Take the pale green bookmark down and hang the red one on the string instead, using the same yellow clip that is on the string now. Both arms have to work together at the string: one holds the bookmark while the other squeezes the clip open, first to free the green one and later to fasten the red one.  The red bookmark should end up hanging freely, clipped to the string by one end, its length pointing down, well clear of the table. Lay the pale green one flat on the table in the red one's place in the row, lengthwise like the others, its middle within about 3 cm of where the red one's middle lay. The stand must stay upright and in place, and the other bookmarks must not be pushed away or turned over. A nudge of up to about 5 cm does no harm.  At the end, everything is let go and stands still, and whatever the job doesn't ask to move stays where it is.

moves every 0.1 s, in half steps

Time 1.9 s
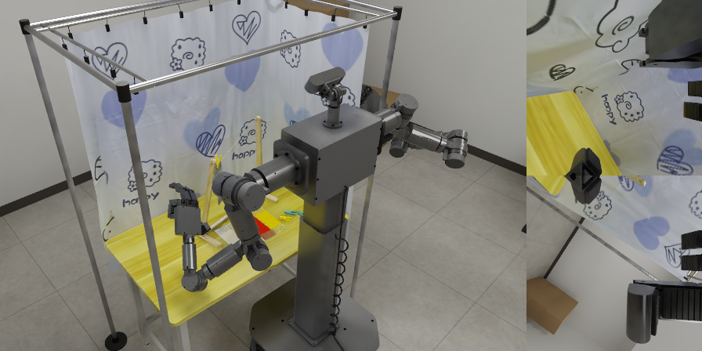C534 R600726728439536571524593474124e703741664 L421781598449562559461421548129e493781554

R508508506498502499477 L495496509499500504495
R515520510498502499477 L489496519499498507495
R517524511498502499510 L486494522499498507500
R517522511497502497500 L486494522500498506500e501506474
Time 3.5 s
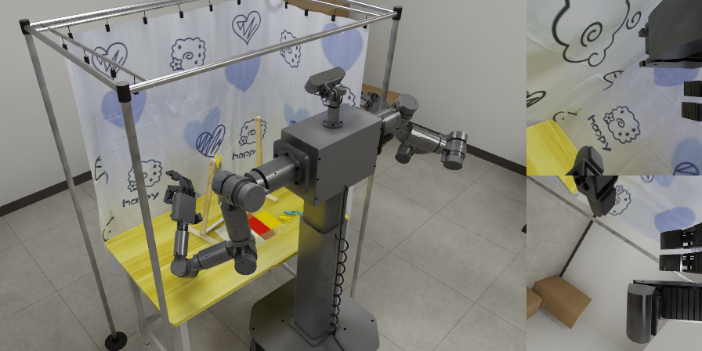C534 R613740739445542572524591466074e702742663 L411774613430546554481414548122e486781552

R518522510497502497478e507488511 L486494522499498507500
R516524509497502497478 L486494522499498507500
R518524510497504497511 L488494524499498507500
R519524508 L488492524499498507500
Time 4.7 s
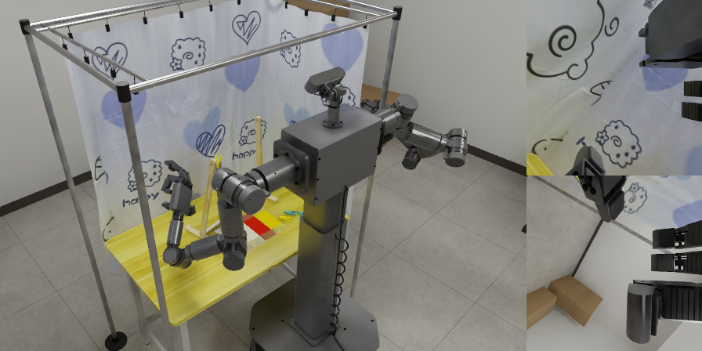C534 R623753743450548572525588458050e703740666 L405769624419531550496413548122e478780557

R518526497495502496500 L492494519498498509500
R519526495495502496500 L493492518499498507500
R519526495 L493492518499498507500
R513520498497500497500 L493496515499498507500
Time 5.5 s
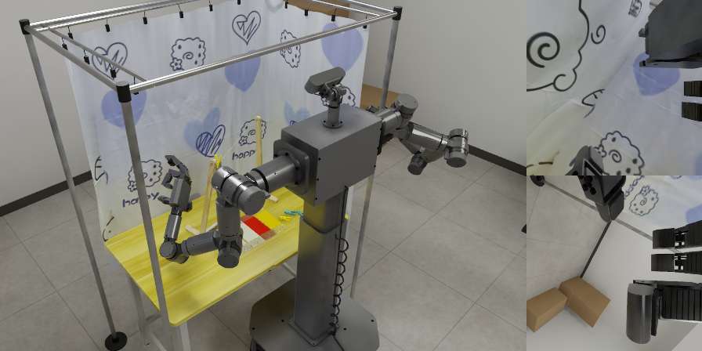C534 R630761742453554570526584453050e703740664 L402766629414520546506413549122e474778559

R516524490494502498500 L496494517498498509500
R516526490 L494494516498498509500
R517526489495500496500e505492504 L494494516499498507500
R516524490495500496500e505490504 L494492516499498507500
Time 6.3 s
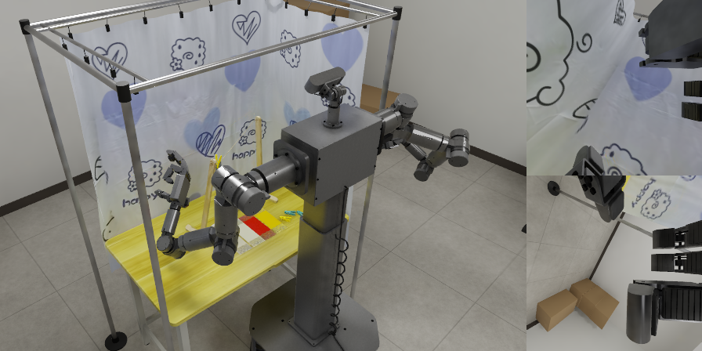C534 R637771738456560567528580447050e704739663 L401762634410508542516415550122e471777561

R517524489494500498500 L496494517498498506500
R517524489 L494492516498498509500
R517524489497502497500 L494492516498498509500
R516524490495502496500e503494505 L494494516499498507500
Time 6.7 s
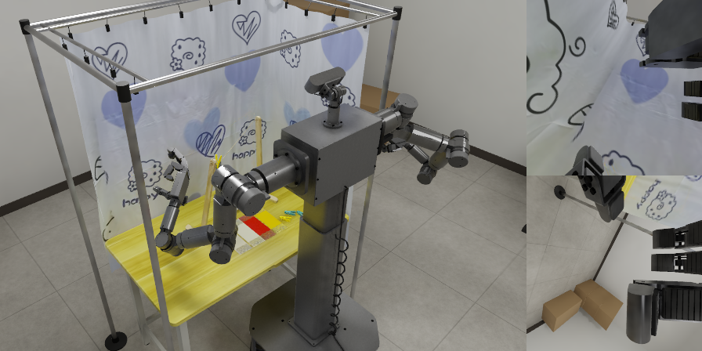C534 R640775737458562566528578444050e704740662 L400761637409502541521416551122e469776562

R516524487495502496500e504492508 L497494516499498507500
R514524486494500498500 L498494514498498509500
R516524484494500498500 L497494513498498509500
R516524484495502496500 L497494513499498507500
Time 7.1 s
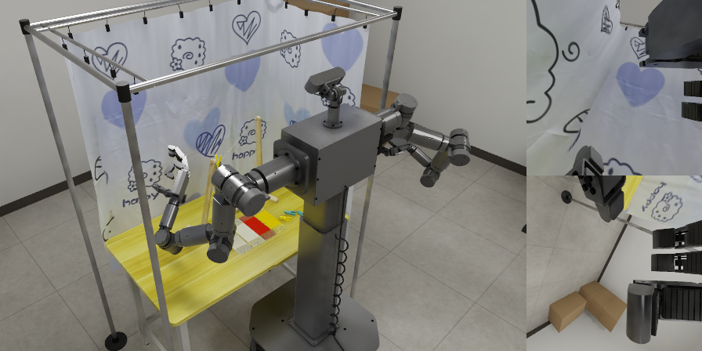C534 R643779735459565565529576442050e704739663 L399759639408497539525418552122e467775562

R516524484 L497494513499498507500
R514524483495500496500 L498496514498498509500
R513524485494500498500 L498494514498496509500
R513520488 L497496513499498507500
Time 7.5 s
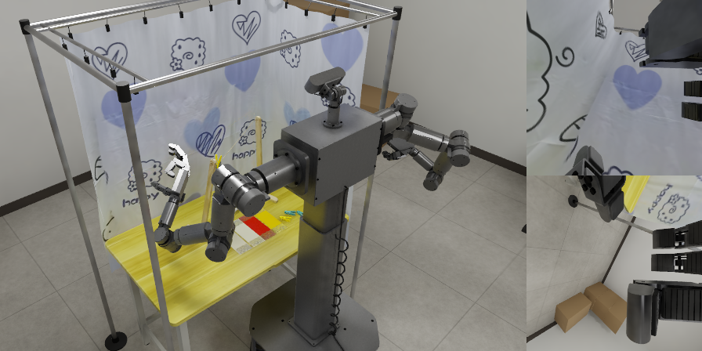C534 R646785732461568563529573439050e704740662 L399758641408490537530420553122e466775563

R510518485497502497500e503496505 L498496512499498507500
R511520481495502496500e505492504 L498496512498498509500
R512522479494500498500 L498496512498498509500
R512522479494500498500 L498494512498498509500
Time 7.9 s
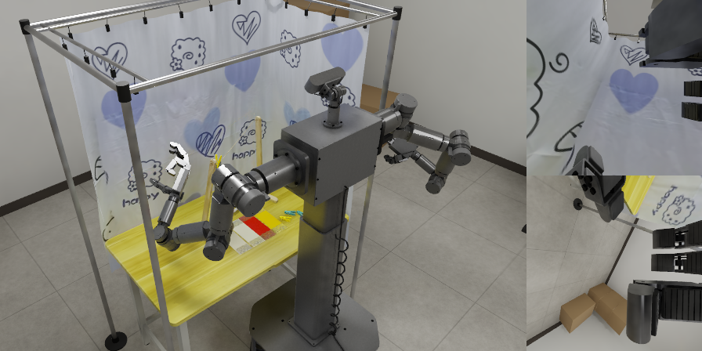C534 R648788729463570561529571436050e704740662 L399756642408483535534423554122e465774563

R511522478494500498500 L500494513499498507500
R511522478494500498500 L498494514499496507500
R512522479495500496500 L498496514498496509500
R510518482 L499498510499498507500
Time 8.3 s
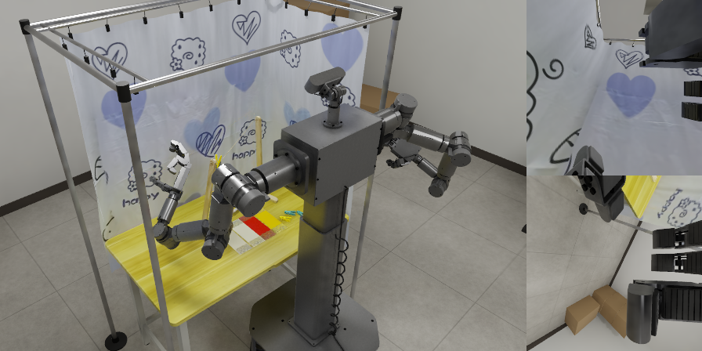C534 R651793725464573559530568434050e704741661 L399755644408477533538425555122e464773564

R507516480496500499500 L499496510499498507500
R507518477494500498500e503496503 L498494512498498509500
R508518475494500498500e503496503 L498496512498498509500
R508518475494500498500 L500496513499498507500
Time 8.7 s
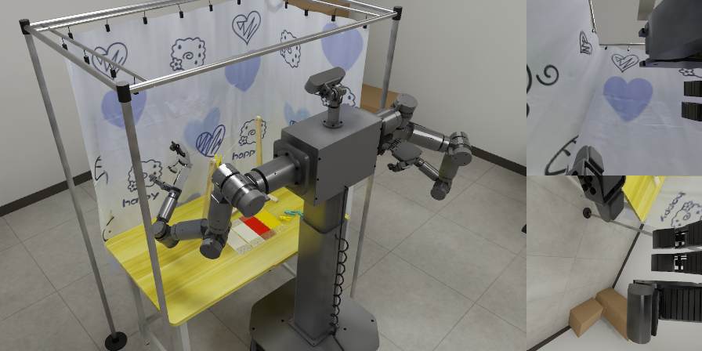C534 R652796721465575556530566431050e704741660 L399754646409471531542428555122e462773564

R508518475 L500496513499498507500
R509520474494500498500 L500494513498498509500
R508518472494500498500 L501494511498498509500
R508518475494500498500 L499496510499498507500
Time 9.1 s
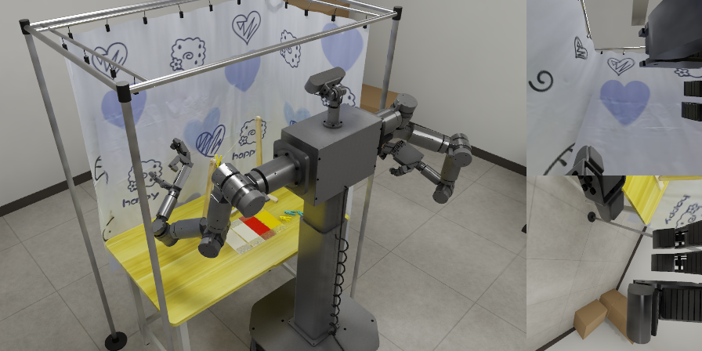C534 R653799717466577554531563429050e703742658 L399752647411465530546431556122e462772565

R507518477 L499496510499496507491
R505516475497500497500 L499496510498496509491
R505516473494500498500 L501498511498498509500
R508518472494500498500 L502498510498498509500
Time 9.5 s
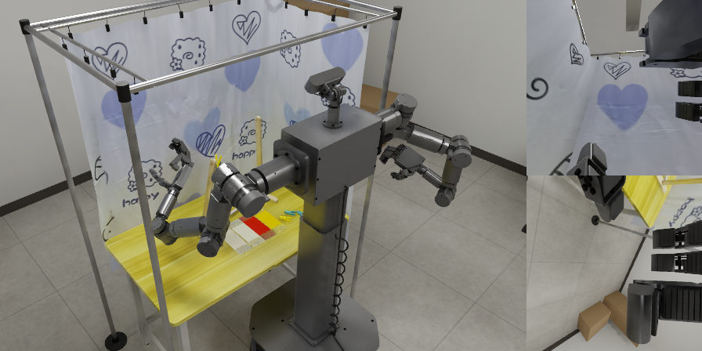C534 R654803712468579551531560426050e703742656 L399751649413459528549435558111e461772565

R508518472494500498500 L501498508499498507500
R506518474 L499498510499498507500
R506518474496500499500 L501496511498498509500
R506516474494500498500e500502500 L502496510498498509500
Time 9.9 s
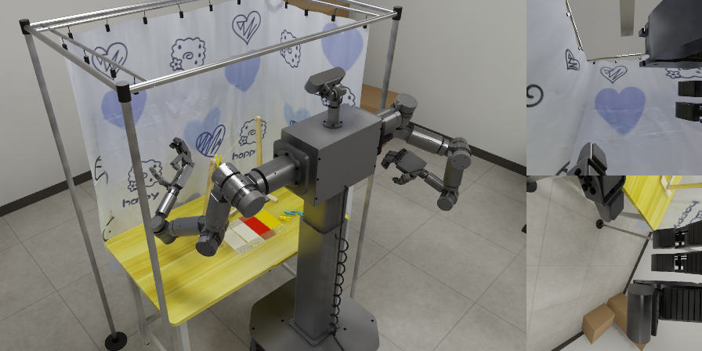C534 R656807707468581549531557424050e702744655 L400750650415454526552438559111e460771566

R506516474e500500500 L501498508498498506488
R506518474494500498500 L501498508498496509488
R506518474494500498500 L501498508498496509500
R508516472496500499500 L501498508499498507500
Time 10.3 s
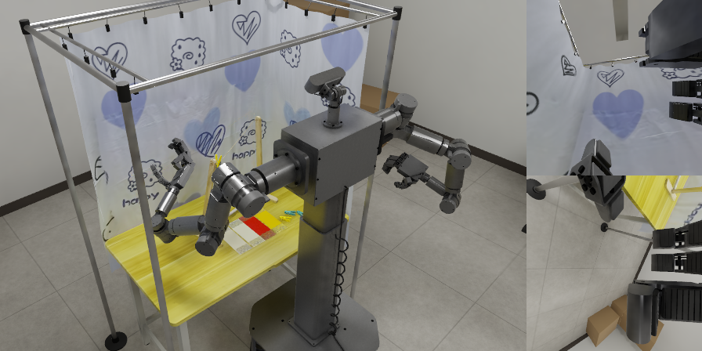C534 R657810703470583546532554422050e702745654 L400750651418448524555442560097e460771566

R508516472494500498500 L502496510498498509500
R506516474 L502498510498498509500
R506516474496500499500 L501498508498498509500
R506516474494500498500 L501498508499498507500
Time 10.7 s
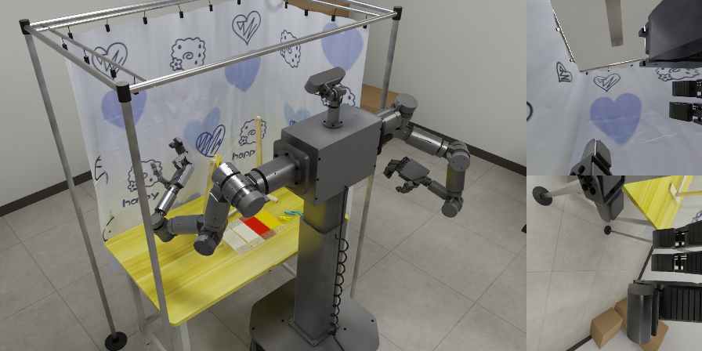C534 R658813698471585544532552420050e700746652 L401749652422443523558446562097e459771566

R506518474494500498500 L501498508499498507488
R505518473 L502498510498498509489
R505516473496500499500 L502498510498496509500
R508516472494500498500 L502498510498496509500
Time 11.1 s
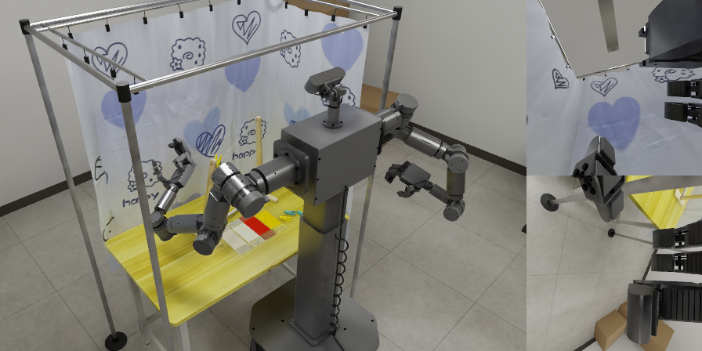C534 R659817693472587541532548419050e699748650 L401748653425437522560451563084e458770566

R506516474494500498500 L504498508499498507500
R505516473494500498500 L502498507499498507500
R505516473 L501498508499498510500
R506516474496500499500 L502498510498498509500
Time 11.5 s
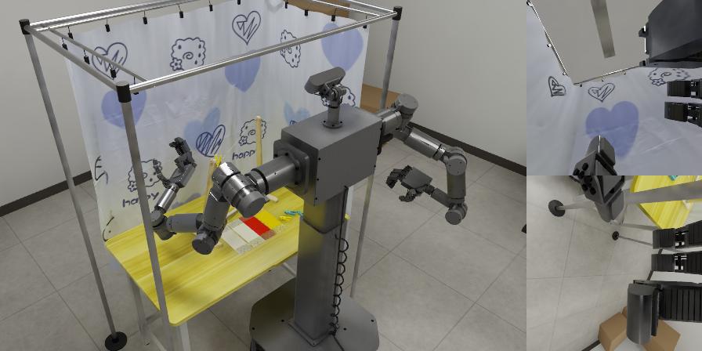C534 R661820689474589538532545417050e697750648 L402747654429432521562455564084e458770566

R502514473494500498500 L502498510498498509500
R500514472494500498500 L502498507499496510500
R499514470494500498500 L502500507498496509500
R498514472494500498500 L504500508498498509500
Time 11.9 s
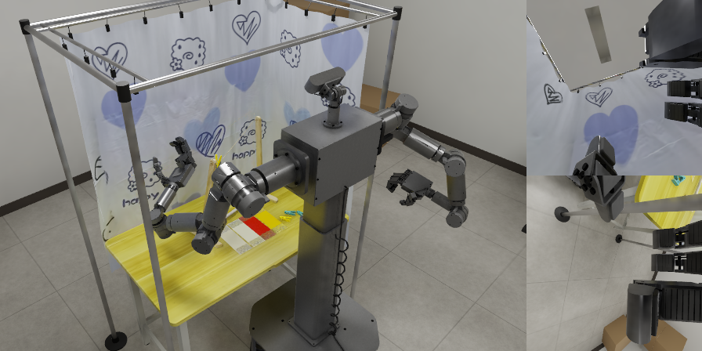C534 R660823684475590535532542415050e696751646 L403746655434427519564460566084e458770566

R498514472494500498500 L504500508498498512500
R498516472494500498500 L504500508498498512500
R498514472494500498500 L502500507498498509500
R491510474494500500500 L502500507498498509500
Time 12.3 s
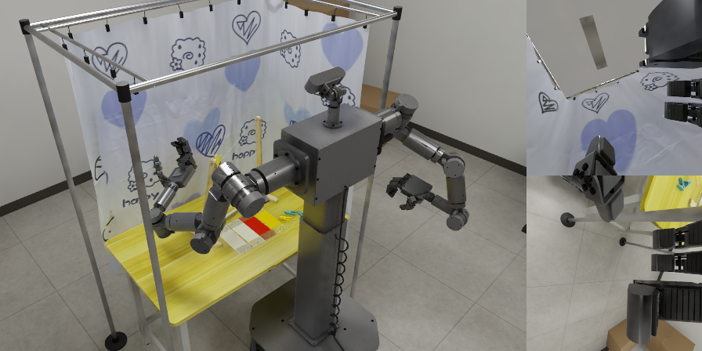C534 R659826679476592532532538413050e695752644 L404746656440422519566465567084e457770566

R486508473 L504500508499496510500
R485506474499496502500 L504498508499496510500
R483506473 L504500508498498509500
R483508473496498502500 L504500508497498510500
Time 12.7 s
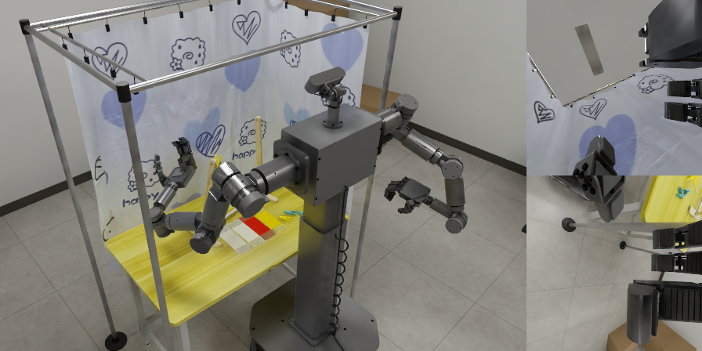C534 R656828674475592530532537413050e693754642 L405746657446418518567471568084e457769566

R483508473 L504500508498498512500
R487506478499498502500 L503500505499498510500
R484504479 L503500505499498507500
R478502479499496502500 L502500507498496509500
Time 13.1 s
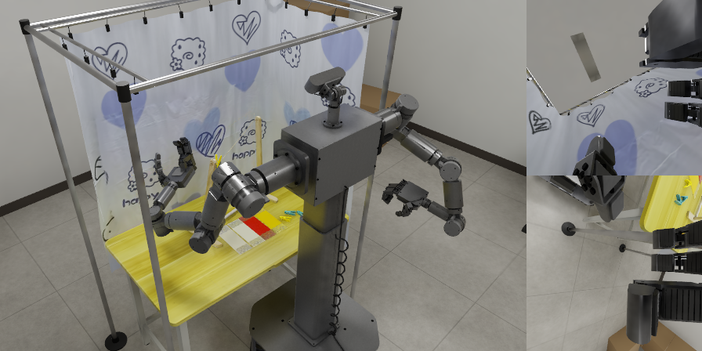C534 R653829671474592529533537413050e691755641 L406746657451414517568475569084e456769566

R477500478 L502500507498496509500
R478500479497498503500 L502500507498498509500
R478502479 L503500505498498509500
R480502478499498502500 L503500505498498509500
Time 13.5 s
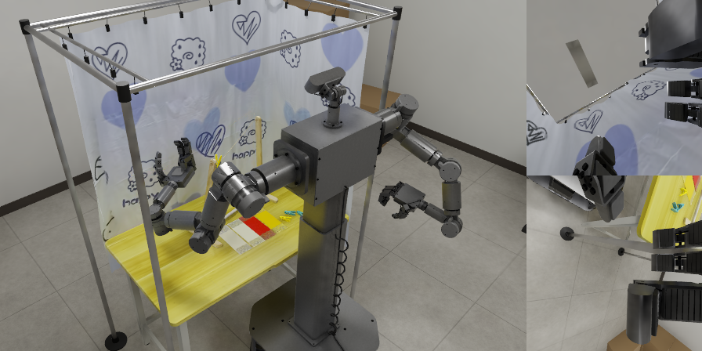C534 R648829667472592528533536413050e690756639 L407745658457411517568481571085e456769566

R478502476499496502500 L503500505498498509500
R478500479 L502500507499498507500
R478500479496498502500 L502502507499498507500
R478502479 L503502505498498509500
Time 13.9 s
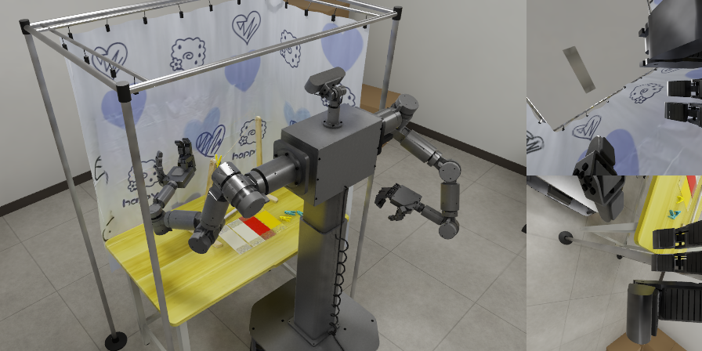C534 R643830664470592526534536413050e690756637 L408745658464408517568486572085e456769566

R478502479499498502500 L503500505498498509500
R478500479 L503500505499498510500
R476500479497496503500 L502502507499498510500
R476500479 L500502506498498509500
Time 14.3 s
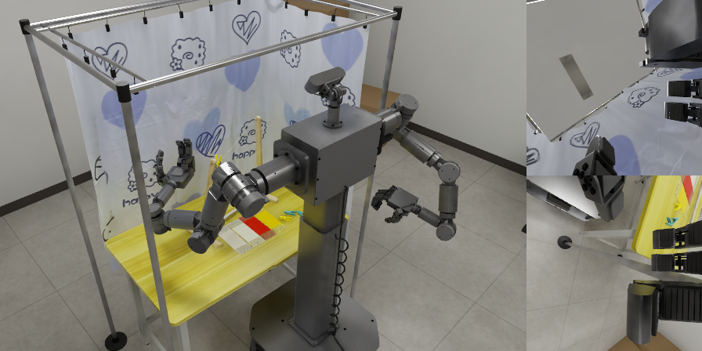C534 R638830660468592525535535413050e688756636 L409745659470406517568492573085e455769565

R478500479 L502500504498498509500
R478502479499498502500 L503500505498498509500
R477502481 L503502505498498509500
R476500482499498502500 L503502505498498509500
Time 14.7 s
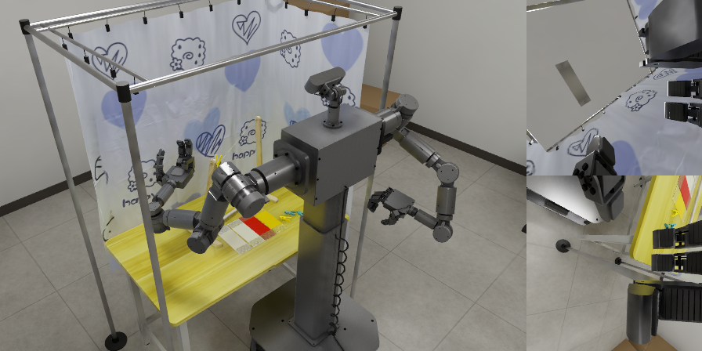C534 R633830657467591524535535413050e687757634 L410745659477404517568497574085e455769565

R474500484497496503500 L502500507498498509500
R474500484 L503500505498498509500
R474500484 L503502505499496510500
R476500482497498503500 L503500505499496510500
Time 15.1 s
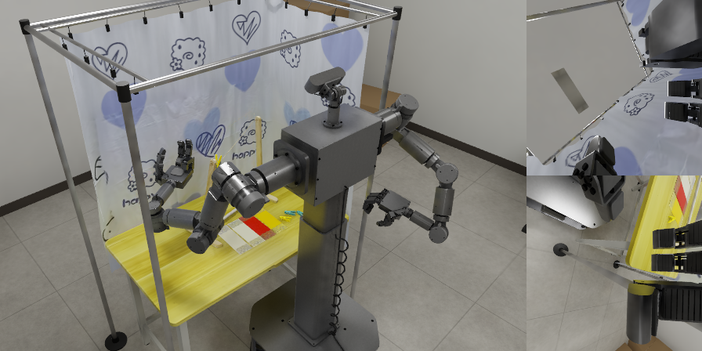C534 R628831655466591523536535413050e686758633 L410745660483403517566502575085e455769565

R474500484 L503502505498498509500
R479500488 L502502504498498509500
R479498488498496499500 L502502504499498507500
R476498491498492496500 L502500504498498509500
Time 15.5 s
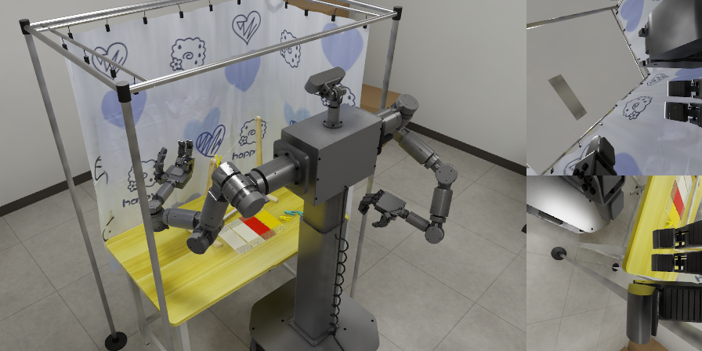C534 R622831653465591521537534414050e685757632 L412745660490402517565507576085e455769564

R474500491498492493500 L503502505498498509500
R474500491499492492500 L503502505498498509500
R474498491498492493500 L503502505498498509500
R474498491498492493500 L503500505498498512500
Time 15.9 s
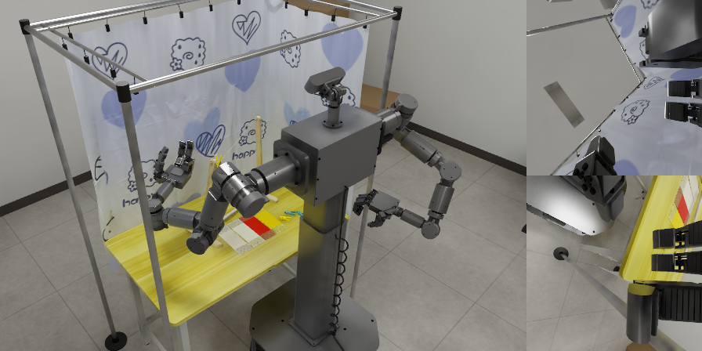C534 R617831653468593519542531415051e688755632 L413745661496402518564512576085e455770564

R474500491498492493500 L502500504498498512500
R481500492498494496500 L502500504499500507500
R480498496500494494509e513498519 L500502506498500506500
R474498497501494493509e515496523 L500502506498498509500
